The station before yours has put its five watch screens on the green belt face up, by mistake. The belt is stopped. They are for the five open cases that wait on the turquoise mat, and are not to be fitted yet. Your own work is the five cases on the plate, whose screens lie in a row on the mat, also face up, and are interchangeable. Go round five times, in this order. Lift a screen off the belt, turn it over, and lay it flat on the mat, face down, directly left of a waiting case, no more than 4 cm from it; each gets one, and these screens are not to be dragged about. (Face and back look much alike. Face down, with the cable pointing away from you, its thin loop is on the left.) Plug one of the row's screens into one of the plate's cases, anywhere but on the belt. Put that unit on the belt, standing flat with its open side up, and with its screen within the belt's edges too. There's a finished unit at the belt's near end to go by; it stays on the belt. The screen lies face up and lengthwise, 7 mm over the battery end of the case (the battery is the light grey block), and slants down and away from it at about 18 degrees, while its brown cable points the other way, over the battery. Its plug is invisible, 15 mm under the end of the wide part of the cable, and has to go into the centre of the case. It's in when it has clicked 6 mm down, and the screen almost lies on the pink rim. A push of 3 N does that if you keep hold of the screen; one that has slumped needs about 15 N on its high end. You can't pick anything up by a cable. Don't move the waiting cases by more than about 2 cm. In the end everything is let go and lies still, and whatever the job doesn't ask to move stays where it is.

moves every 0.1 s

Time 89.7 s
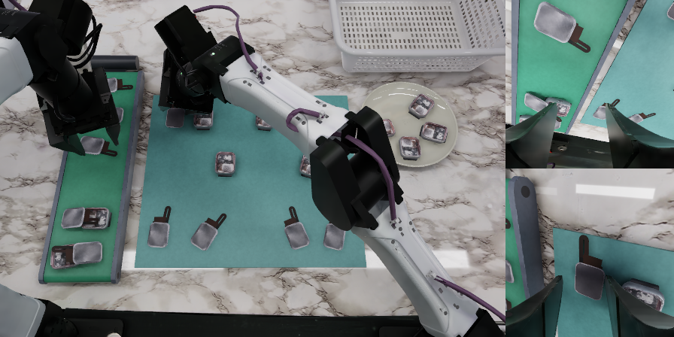C566 R461672358459582540590542508045 L436651328495599514594500534052

R502486498
R501483499
R500473501502499502500
R500466501504499504500
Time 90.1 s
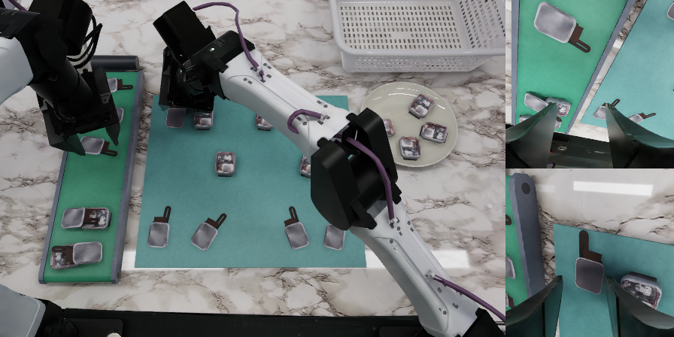C566 R462671358460583539591541507045 L436651328494599514594500534052

R506456502507504502500
R511443502509508501500
R510439504510508501500
R521437507510509500500
